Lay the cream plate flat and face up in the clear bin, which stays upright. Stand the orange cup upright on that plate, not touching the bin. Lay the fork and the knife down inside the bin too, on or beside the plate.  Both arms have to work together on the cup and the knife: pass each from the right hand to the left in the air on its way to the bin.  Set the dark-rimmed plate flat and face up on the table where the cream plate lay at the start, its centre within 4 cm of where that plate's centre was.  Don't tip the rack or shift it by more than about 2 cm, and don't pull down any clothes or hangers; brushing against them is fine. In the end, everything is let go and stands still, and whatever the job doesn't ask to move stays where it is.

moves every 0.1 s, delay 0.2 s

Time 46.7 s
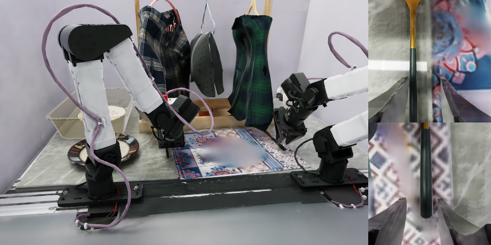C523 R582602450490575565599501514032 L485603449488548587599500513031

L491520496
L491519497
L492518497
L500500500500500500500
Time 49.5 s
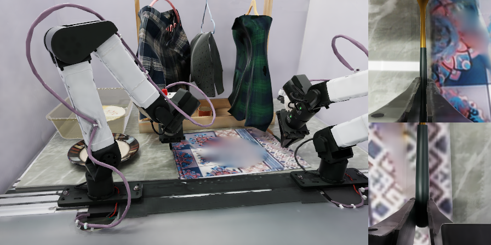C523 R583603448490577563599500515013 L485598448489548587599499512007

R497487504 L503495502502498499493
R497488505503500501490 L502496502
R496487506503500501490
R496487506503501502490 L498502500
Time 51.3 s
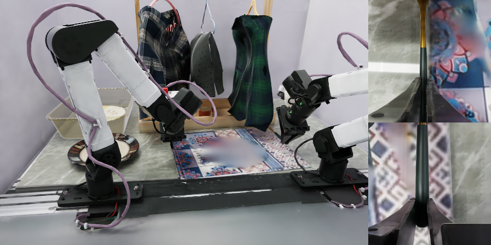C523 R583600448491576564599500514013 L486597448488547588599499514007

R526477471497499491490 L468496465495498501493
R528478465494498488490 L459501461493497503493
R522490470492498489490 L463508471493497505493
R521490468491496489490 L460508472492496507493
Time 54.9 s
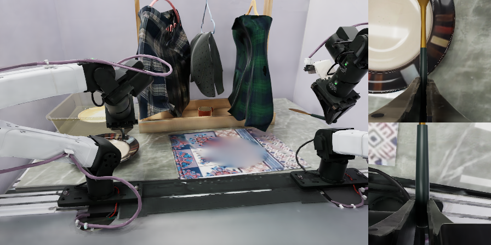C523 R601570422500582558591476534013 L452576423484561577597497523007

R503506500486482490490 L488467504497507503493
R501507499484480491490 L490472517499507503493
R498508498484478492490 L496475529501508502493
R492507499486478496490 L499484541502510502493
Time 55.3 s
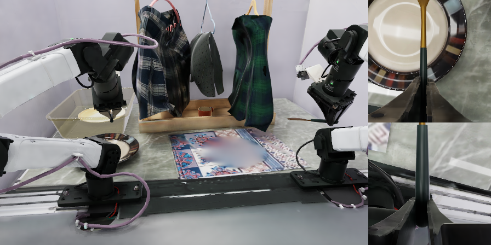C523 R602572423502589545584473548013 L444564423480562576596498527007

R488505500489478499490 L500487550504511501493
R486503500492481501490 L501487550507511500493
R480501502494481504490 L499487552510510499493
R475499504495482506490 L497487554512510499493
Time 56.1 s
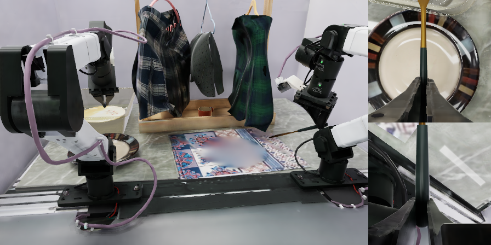C523 R594576423494597523560485579013 L435563443479566572597503526007

R460487513502485513490 L490490553513507499493
R467489511502488512490 L494490544511506500493
R465489510502489512490 L495488546513506500493
R461488511502489514490 L494484548514506500493
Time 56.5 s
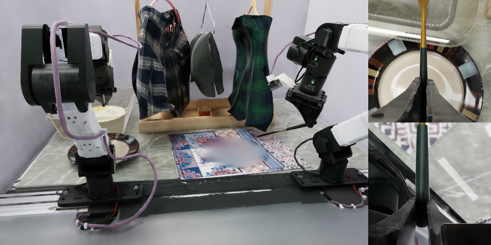C523 R586575426485597520549490587013 L431567454482567572597502523007

R455486512502486515490 L490487555514506500493
R449485512501485516490 L488491557513506500493
R447484512501485517490 L490492557514506501493
R449483510502486517490 L492489553515506501493
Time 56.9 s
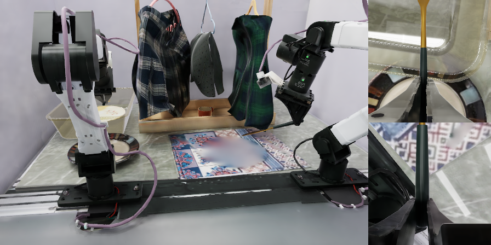C523 R577575428476596516538494592013 L428570465484565574598501521007

R449483510502486517490 L492489554515506501493
R448482509502485517490 L491490555515506501493
R453482508502487516490 L491489549514505501493
R451482507502486516490 L492492549514506501493
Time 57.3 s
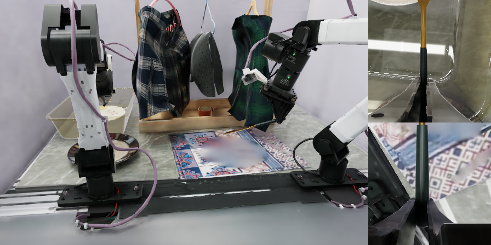C523 R564574430467594509525499597013 L425574478486564576598500518007

R450482506502486517490 L492492549514506501493
R458482505502487515490 L494489543514505501493
R456482505502487515490 L494492543514505501493
R455481505503486516490 L494494543514505501493
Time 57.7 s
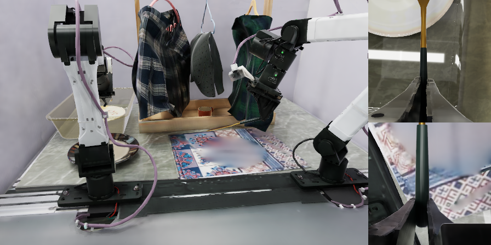C523 R552573431458591504515503599013 L422578489488561578599499515007

R451480504503484516490 L494497547514505501493
R450480504503484517490 L494501547514505501493
R453480504503485516490 L496502541513505501493
R456480504503485516490 L498500537514505502493
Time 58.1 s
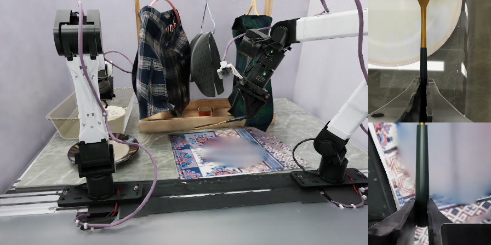C523 R542572431452588499505504600013 L420584499490558581599499513007

R460479503502486515490 L500499533514505502493
R463479502502487515490 L501498529513504502493
R471480501502490513490 L502492523512504501493
R474481499503490512490 L503491520511504501493
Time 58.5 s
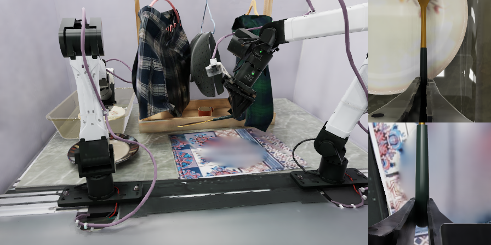C523 R532571432446584493495505600013 L418592507491556582599499512007

R477481499503491511490 L503489518511504501493
R478481500502492511490 L504490517511504501493
R480481500502492511490 L503493515510504501493
R481482500502493510490 L504492513509504501493
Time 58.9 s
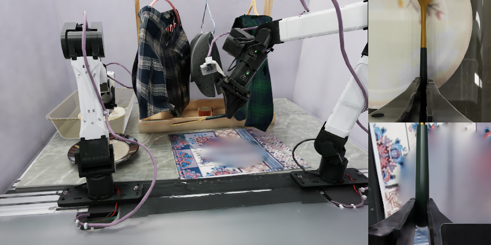C523 R528571432443582491489504599013 L418595509490554583599499512007

R482482500502493510490 L504493512508504501493
R483482500502493509490 L504491511508504501493
R485482500502494509490 L504492510508503500493
R485482499502494509490 L504493510508503500493
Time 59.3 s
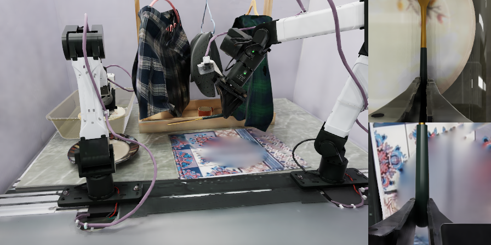C523 R525571432442581489487504599013 L417597511490553584599500512007

R486482498502494509490 L505492510508503500493
R487482499502494509490 L505493509507503500493
R488482499501494509490 L505491508506504500493
R489482499502495508490 L505490507506503500493
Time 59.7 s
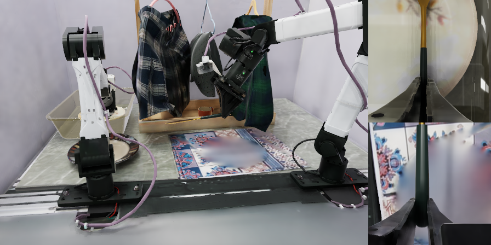C523 R524571432442580489486504599013 L417599511490552585599500512007

R489483500502495508490 L505489507507503500493
R489483500502495508490 L505488507507503500493
R491484500501496507490 L505488507507503500493
R494489499501497505490 L505489507506503500493
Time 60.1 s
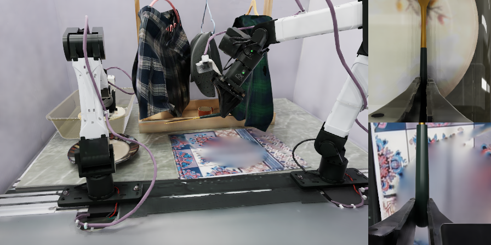C523 R523569432440579488485503599013 L417599512490552585599500512007

R498494499500499503490 L505491506505503500493
R500498499 L505493504504503500493
L504496502503502500493
L503498500
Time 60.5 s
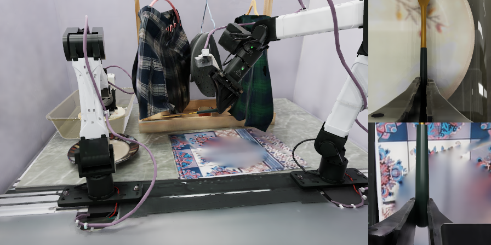C523 R521567432437576486481502598013 L417597513491549587599500511007

L502501498
L502503497
L501504496
R501502500 L500503497
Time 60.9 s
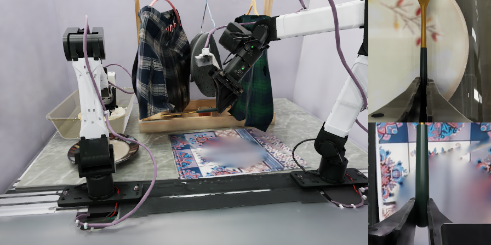C523 R521566432436576486481502598013 L418595514492546589600500509007

R501502500 L499502498
R501502500
R501502500
R501502500
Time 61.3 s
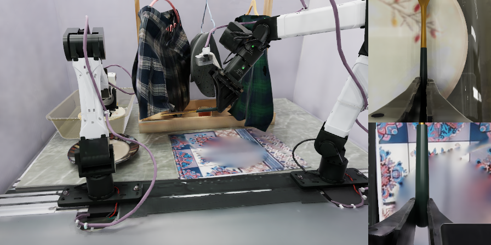C523 R521566431436576486481502598013 L418596514492547588600500509007

R501502500
R501502500
R501502500
R501502500
R501502500
R501502500
R501502500
R501502500 L500502502
L500503505
L500504511
L500506516
L500506517500500500521
L500503517500500500521
L500497512501500500519
L500494510
L500485504
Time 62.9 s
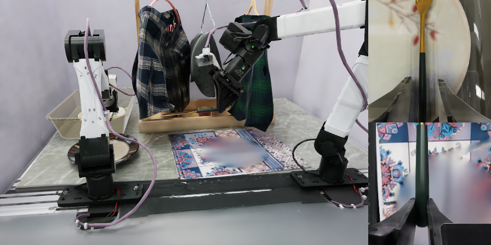C523 R521566431436576486481502598013 L418599516493548588600499509026

L499474500500501500500
L494456490499506500500
L489437481500510500500
L487425469501515501507
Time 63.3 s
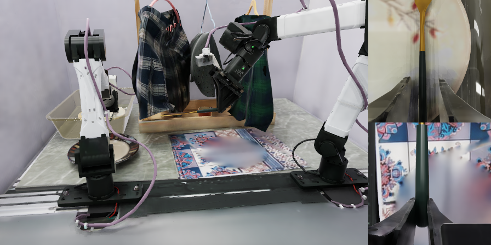C523 R521566432436576487481502598013 L419599515493551586600499508027

L485427458500516501507
L495440448497518501505
L506454440494519501500
L514468442493518500500
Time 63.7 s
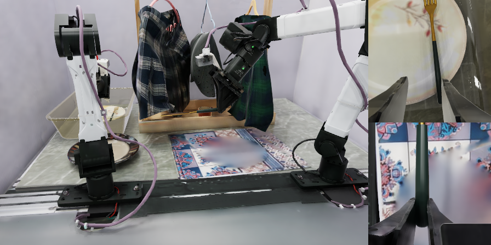C523 R521566432436576487481502598013 L414579505501549587600501498033

L517478444493516499500
L518487447492514498500
L516498460492510498500
L516498461493509498500
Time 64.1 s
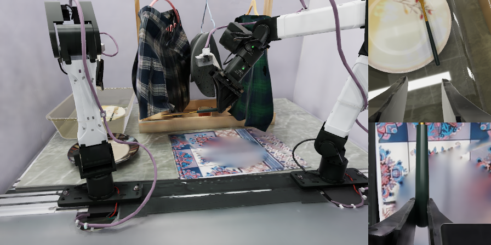C523 R521566432436576487481502598013 L416564490511550586599504484033

L517495459494509498500
L517491453494509498500
L513491463496508498500
L515491462496508498500
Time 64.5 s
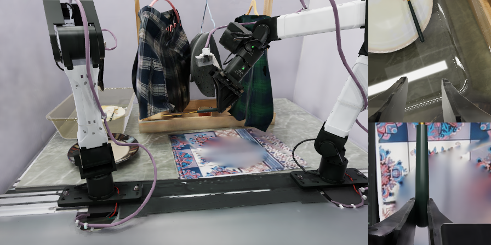C523 R521566432436576487481502598013 L420561480518554582597504477033

L518495460495509498500
L520494454494509498500
L517494463496508497500
L519494462496508497500
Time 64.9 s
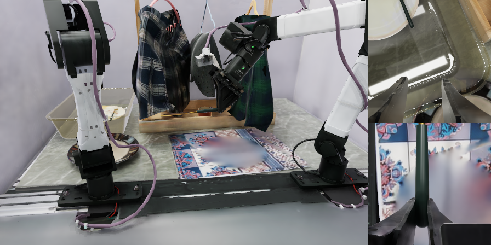C523 R521566432436576487481502598013 L423556470521555580595506471033

L521497461495508497500
L523495455495509497500
L520495463496508497500
L522495463496508496500
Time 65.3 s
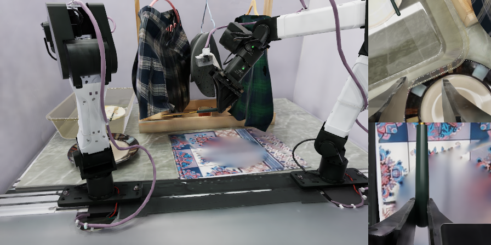C523 R521566432436576487481502598013 L427552460525557579593507465033

L525496463495509496500
L528493458496510496500
L524492466497508496500
L527490466498509496500
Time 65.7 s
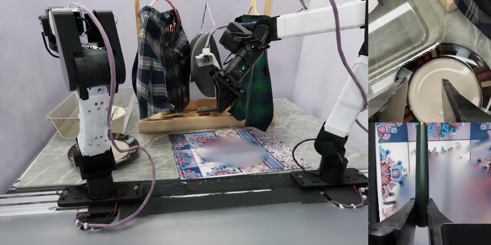C523 R521566432436576487481502598013 L433550449529558576591508459033

L530489467498510495500
L534486463499511495500
L528485471500509496500
L533486472500511495500
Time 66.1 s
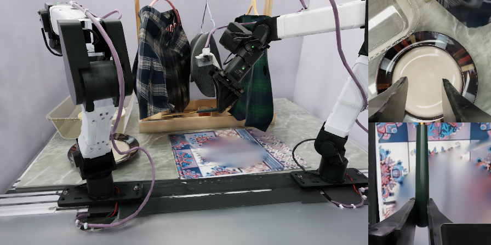C523 R521566432436576487481502598013 L439549440535559573588507453033

L537488473499513494500
L543488470499515493500
L535488476500512494500
L537488478500513492500
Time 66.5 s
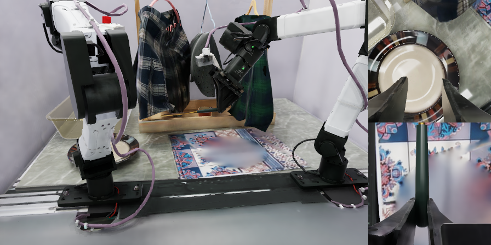C523 R521566432436576487481502598013 L447546432541558570583508445033

L541489480499515491500
L541491482498516490500
L544493487498517489500
L544495495498517489500
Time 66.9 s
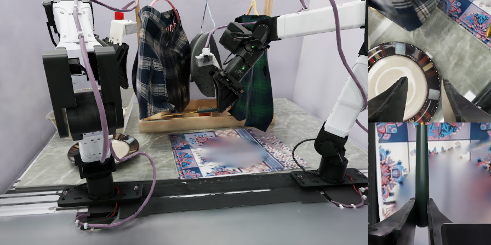C523 R521566432436576487481502598013 L459544425552555565573510433033

L534498500497513490500
L534500506497511491500
L534501512497509492500
L536502511498511492500
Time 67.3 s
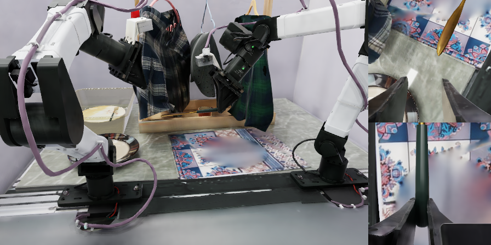C523 R521566432436576487481502598013 L472542422569550552557505418033

L539503513498511492500
L539504516499510492500
L544506516499511492500
L545509514500512493500
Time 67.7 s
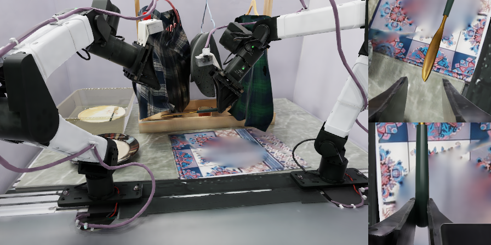C523 R521566432436576487481502598013 L482544423579546541545502411033

L540509514501510493500
L534508512502508493500
L529506510502506494500
L524503508502505494500
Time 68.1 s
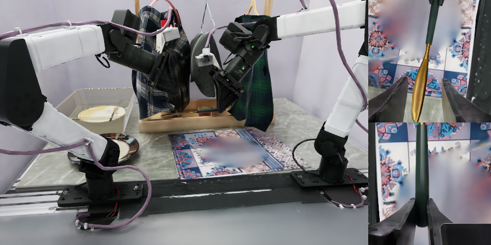C523 R521566432436576487481502598013 L494549426586542527531499405033

L520502506502505495500
L515505505501504496500
L513507503499504497500
L511508501499504497500
